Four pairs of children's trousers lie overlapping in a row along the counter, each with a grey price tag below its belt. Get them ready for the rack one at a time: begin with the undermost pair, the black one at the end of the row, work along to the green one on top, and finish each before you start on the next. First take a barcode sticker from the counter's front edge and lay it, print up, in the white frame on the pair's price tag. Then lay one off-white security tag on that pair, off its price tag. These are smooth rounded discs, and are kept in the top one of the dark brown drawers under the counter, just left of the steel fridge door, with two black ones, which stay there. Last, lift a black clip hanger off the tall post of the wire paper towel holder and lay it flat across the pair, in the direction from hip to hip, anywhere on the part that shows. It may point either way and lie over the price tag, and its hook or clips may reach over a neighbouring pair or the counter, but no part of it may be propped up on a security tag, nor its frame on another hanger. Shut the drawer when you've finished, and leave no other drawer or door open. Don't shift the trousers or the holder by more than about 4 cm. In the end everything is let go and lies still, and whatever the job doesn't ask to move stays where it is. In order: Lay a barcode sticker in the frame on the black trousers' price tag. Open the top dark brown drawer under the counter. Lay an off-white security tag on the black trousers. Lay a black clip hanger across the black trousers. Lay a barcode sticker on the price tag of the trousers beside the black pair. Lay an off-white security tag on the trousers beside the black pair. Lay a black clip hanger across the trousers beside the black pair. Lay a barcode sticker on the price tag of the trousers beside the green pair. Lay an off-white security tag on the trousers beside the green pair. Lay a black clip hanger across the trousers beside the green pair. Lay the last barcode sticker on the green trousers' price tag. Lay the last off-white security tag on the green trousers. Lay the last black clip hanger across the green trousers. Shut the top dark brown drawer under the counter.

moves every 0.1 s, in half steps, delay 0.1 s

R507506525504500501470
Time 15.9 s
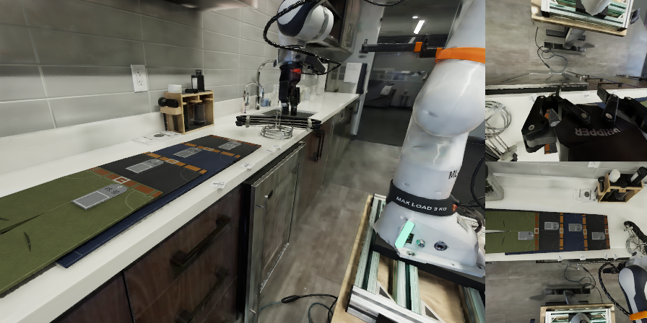C522 R544544455504597477450482415088e610436382

R511512550508500501470
R516518574512502502474
R521522591512500502483
R523522598515500500493
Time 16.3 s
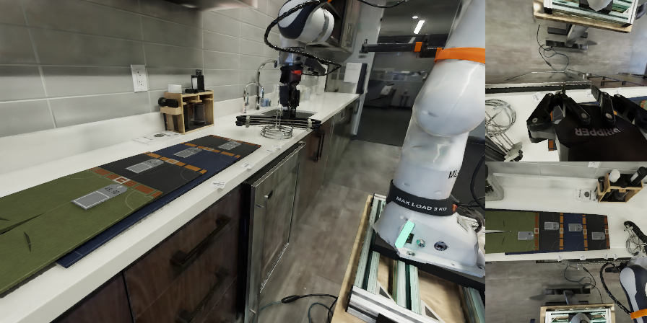C522 R545546460502598480449484416062e609437383

R522520602515498500500
R520518601515498499500
R520518601515498499500
R520518601515498499500
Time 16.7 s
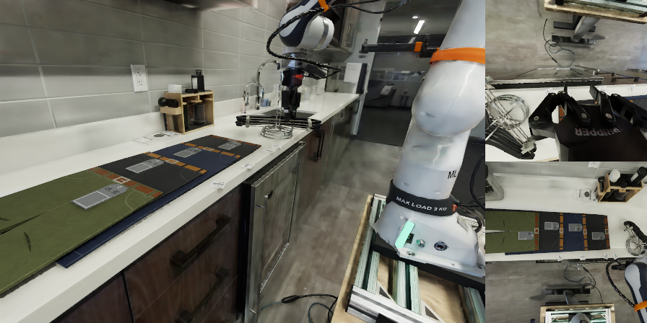C522 R548549473501599486448489415058e606437387

R522518602515498499500
R522518597513498498500
R518516588511496499500
R516512576511496499500
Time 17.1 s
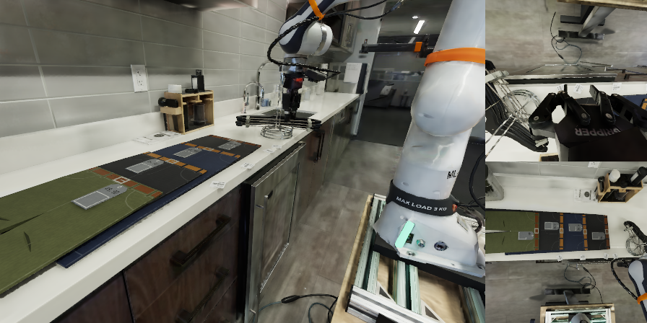C522 R551552485500600493447494415058e601438391

R508508555508498501500
R506504548506498500500
R504502541
R504502541506498502500
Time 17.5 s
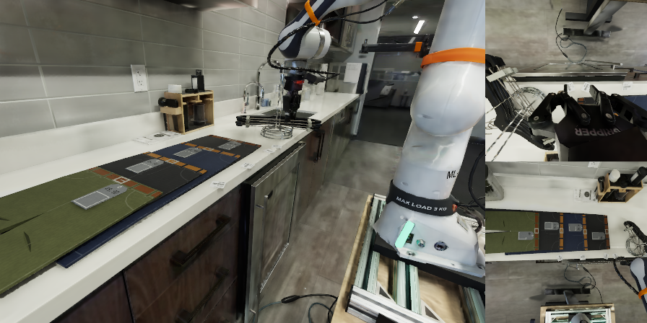C522 R552554492501600496447497415058e598439395

R504502539
R503504537
R504504535504498501500
R502504534
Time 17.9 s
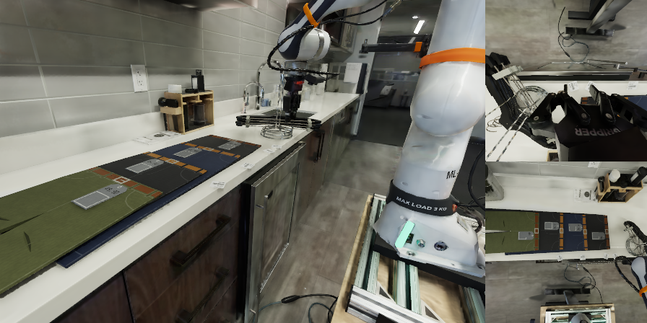C522 R553554495501600498447499415058e597440396

R500502532
R500500525
R498500520
R496498518
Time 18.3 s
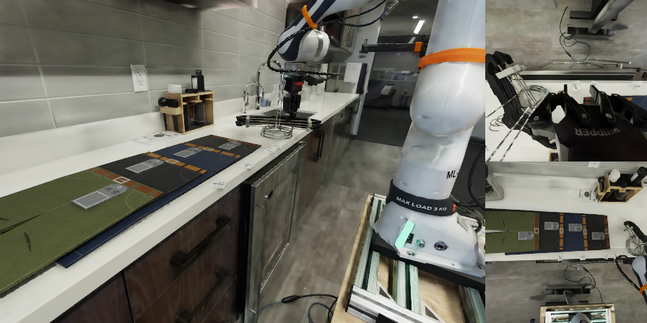C522 R554555498502600499447500415058e596440397

R495498515
R496498513
R498498512
R499500508
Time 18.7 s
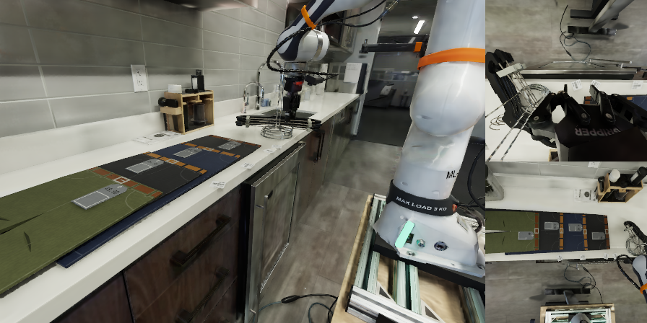C522 R553555499501600499448500415058e596440398

R499500504
hold
hold
hold
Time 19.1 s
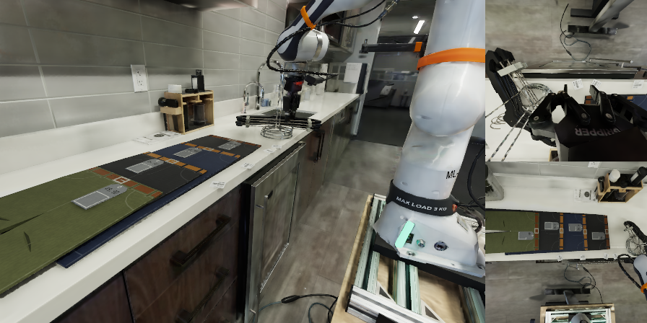C522 R553555500500600499448500415058e595441399

hold
R484514499502486501500
R466530500502470501500
R452544499502458501500
R444554497500452500500
R448562498500456500500
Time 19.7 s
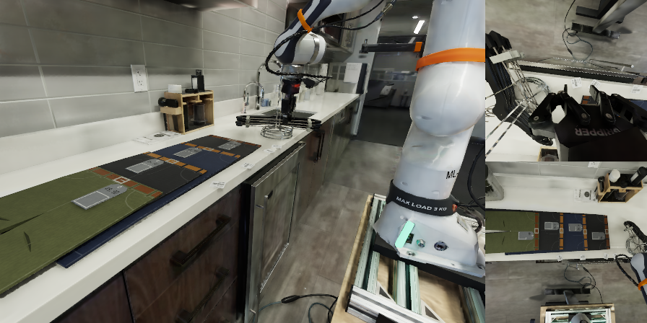C522 R550558500500600500461500408058e593442400

R454564500500460500500
R468572502501474498500
R480578504501486498500
R489558503501494498500
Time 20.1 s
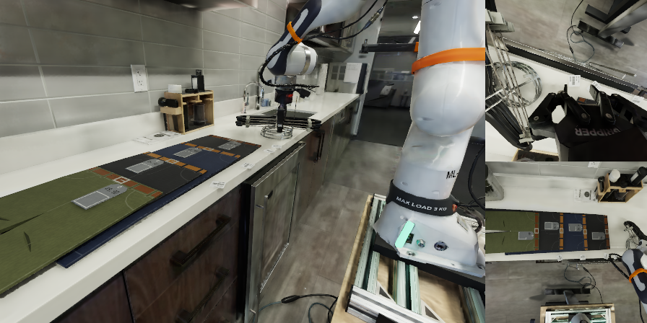C522 R544568500500600500478500402058e587444404

R494556500
R494548500
R494544498
R495536496
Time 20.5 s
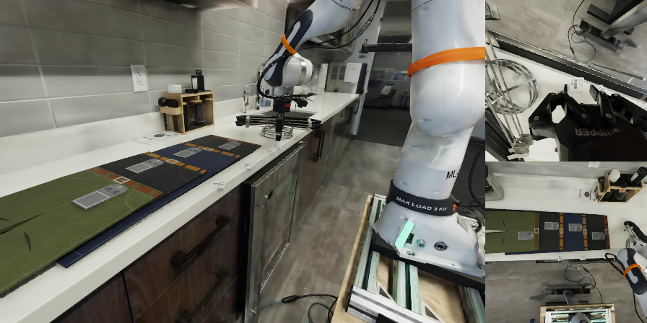C522 R543577501501600501480501402058e582447408

R497530495
R497526495
R497522495
R497522495
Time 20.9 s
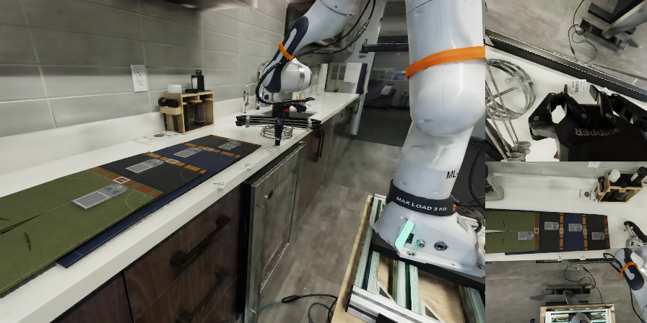C522 R543582501501600501480501402058e580449410

R497516495
R497512495
R497508495
R497508495
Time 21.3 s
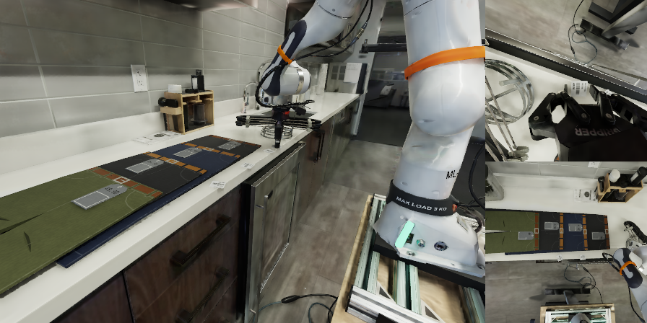C522 R543584501501600501480501402058e579450411

R495508494
R496508492
R496508492
R498508493
